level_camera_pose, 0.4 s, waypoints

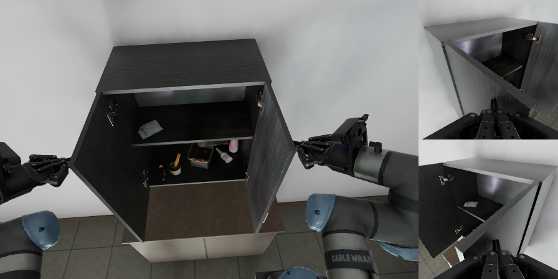R 224 502 385, -60 46 65, 74 0 68, 1. L -387 505 346, 51 46 72, 82 0 -58, 0. Camera 1156, -2 78 63, 100 3 0
R556625346440546565574500568001 L403626336551546572582500442000

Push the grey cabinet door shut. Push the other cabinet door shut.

R534625350447546571580500559000 L425626343543545578587500451000
